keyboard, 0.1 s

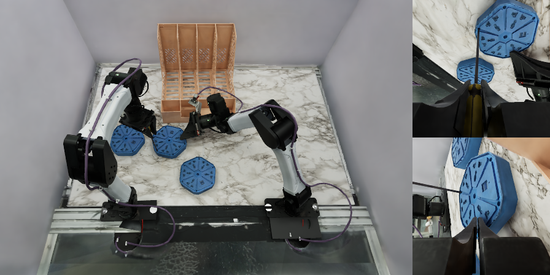R -66 923 515, -95 31 -9, 23 84 48, 0. L -175 794 452, 5 100 -4, 42 1 91, 17. Camera 967, 3 88 48, 100 -3 0

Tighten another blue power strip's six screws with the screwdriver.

R> w1 L> x17
